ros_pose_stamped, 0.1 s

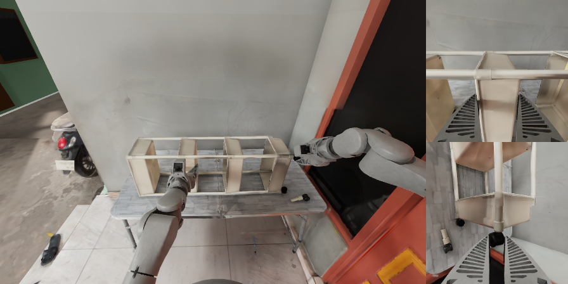R 646 -372 259, 71 0 -70, 70 0 71, 29. L 652 134 197, 94 -1 -34, -1 -100 0, 82. Base. Camera 41 24 733, 84 -2 -55, -1 -100 1
right_pose: {position: {x: 0.6458, y: -0.3720, z: 0.2592}, orientation: {x: 0.655, y: 0.651, z: 0.272, w: 0.272}}
right_gripper: {position: 0.0293}
left_pose: {position: {x: 0.6523, y: 0.1338, z: 0.1970}, orientation: {x: 0.818, y: -0.003, z: 0.575, w: 0.002}}
left_gripper: {position: 0.0822}
base: {forward: 0.0000, left: 0.0000, turn_left: 0.000}

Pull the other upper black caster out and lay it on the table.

right_pose: {position: {x: 0.6457, y: -0.3719, z: 0.2594}, orientation: {x: 0.655, y: 0.651, z: 0.271, w: 0.271}}
right_gripper: {position: 0.0000}
left_pose: {position: {x: 0.6523, y: 0.1339, z: 0.1971}, orientation: {x: 0.818, y: -0.003, z: 0.575, w: 0.002}}
left_gripper: {position: 0.0421}
